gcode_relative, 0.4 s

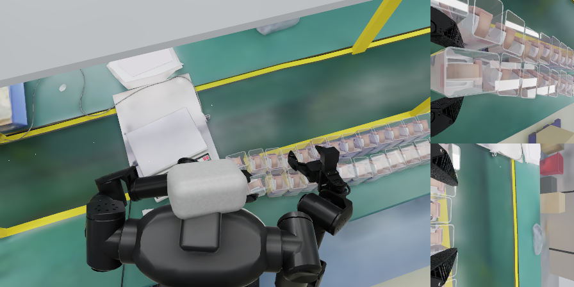R 379 -344 246, 81 20 -56, 25 -97 2, 92. L 254 -180 120, 25 -72 -65, -95 -33 -1, 67. Camera -33 -26 1284, 37 1 -93, 5 -100 1

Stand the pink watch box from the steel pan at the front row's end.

T2 G91 G1 X0.5 Y-0.8 Z-13.2 A0.0 B0.0 C0.0 S55.4
